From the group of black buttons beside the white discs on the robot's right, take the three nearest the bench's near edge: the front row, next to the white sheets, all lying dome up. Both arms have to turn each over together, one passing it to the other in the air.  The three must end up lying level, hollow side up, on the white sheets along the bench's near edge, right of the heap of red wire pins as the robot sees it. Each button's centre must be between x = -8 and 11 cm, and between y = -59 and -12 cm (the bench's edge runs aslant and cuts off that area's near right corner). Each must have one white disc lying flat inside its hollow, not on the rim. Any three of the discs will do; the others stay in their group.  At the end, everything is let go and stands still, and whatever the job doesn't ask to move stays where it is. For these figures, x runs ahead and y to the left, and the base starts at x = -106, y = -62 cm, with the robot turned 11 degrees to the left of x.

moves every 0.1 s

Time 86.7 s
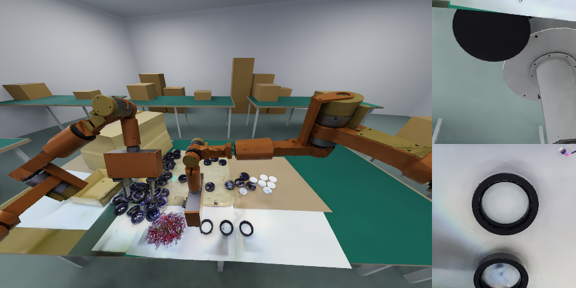C532 R481629317500600500500500600076e564538315 L433595316500593464600501503076e365568316 E500533

hold
hold
hold
hold
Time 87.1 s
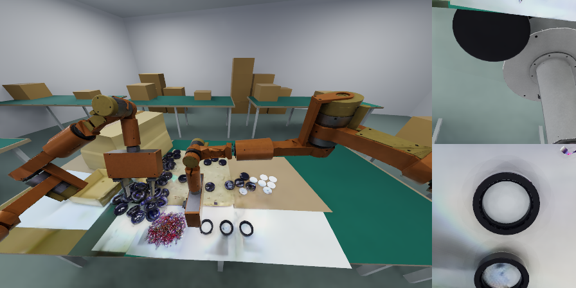C532 R481629317500600500500500600076e564538315 L433595316500593464600501503076e365568316 E500533

hold
hold
hold
hold
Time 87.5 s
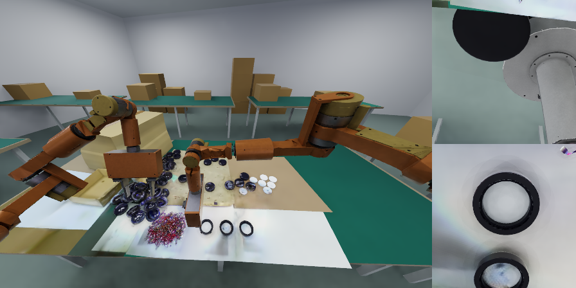C532 R481629317500600500500500600076e564538315 L433595316500593464600501503076e365568316 E500533

hold
hold
hold
hold
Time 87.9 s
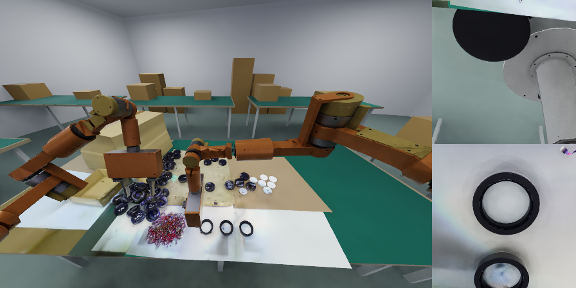C532 R481629317500600500500500600076e564538315 L433595316500593464600501503076e365568316 E500533

done
